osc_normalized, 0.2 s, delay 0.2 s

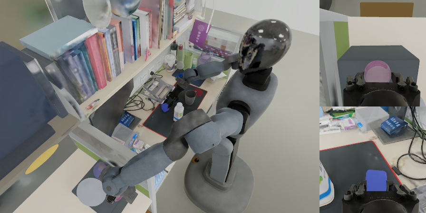R 476 -23 43, 25 70 -67, 94 -33 1, 41. L 331 678 176, 22 0 -97, 0 100 0, 61. Camera 7 793 1158, 35 -54 -76, -84 -54 0

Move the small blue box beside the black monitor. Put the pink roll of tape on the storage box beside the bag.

[0.002, -0.001, -0.026, 0.000, 0.000, 0.000, 1.00, 0.000, 0.000, 0.000, 0.000, 0.000, 0.000, 0.61]
